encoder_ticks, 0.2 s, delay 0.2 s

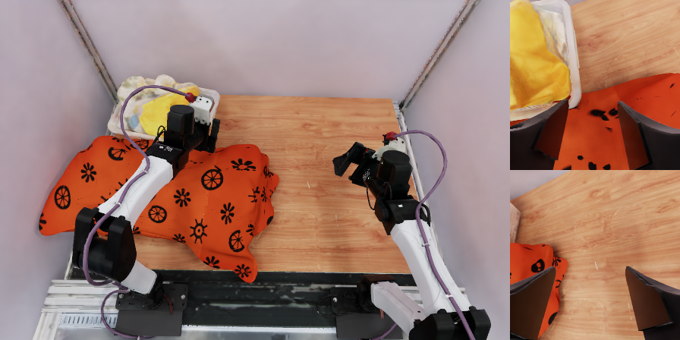R joints 6 59 46 -13 -3 25, 338 -249 216, 88 14 -44, -6 -91 -41, 88. L joints -17 90 69 -9 1 4, 445 173 195, 81 -27 -52, -33 -94 -3, 63. Camera -111 28 985, 48 -1 -88, 1 -100 2
2111,2720,2573,1902,2012,2332,88,1860,3076,2834,1940,2064,2088,63

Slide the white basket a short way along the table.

2111,2720,2573,1902,2012,2332,88,1891,3236,2915,1993,1991,2120,61
